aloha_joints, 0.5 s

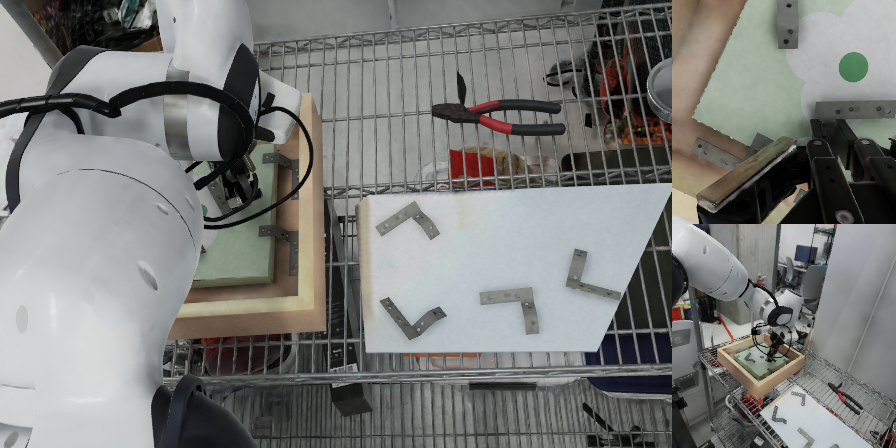R joints -2 63 9 -62 2 119 58, 738 85 69, -12 18 -98, 84 55 0, 15. Camera 295 -207 866, 44 17 -88, 6 -98 -16
[-0.034, 1.097, 0.154, -1.088, 0.037, 2.073, 1.020, 0.17]

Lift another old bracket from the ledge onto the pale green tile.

[-0.037, 1.089, 0.156, -1.104, 0.037, 2.077, 1.016, 0.05]
